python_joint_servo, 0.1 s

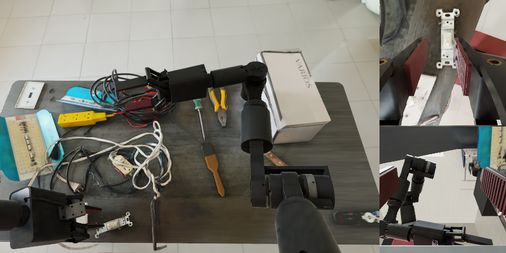R joints -56 75 114 -44 102 110 -8, 514 -98 243, -25 97 0, 0 -1 -100, 84. L joints 9 90 -22 -103 -64 90 -49, 246 -39 113, 9 -24 -97, -94 -33 -1, 30. Camera 174 -272 764, 45 0 -89, 1 -100 0
right.servo_j([-0.974, 1.310, 1.985, -0.764, 1.774, 1.925, -0.140])
right.gripper.move(0.084)
left.servo_j([0.162, 1.572, -0.386, -1.792, -1.125, 1.572, -0.859])
left.gripper.move(0.030)

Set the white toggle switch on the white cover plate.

right.gripper.move(0.086)
left.servo_j([0.208, 1.586, -0.345, -1.781, -1.075, 1.529, -0.855])
left.gripper.move(0.032)
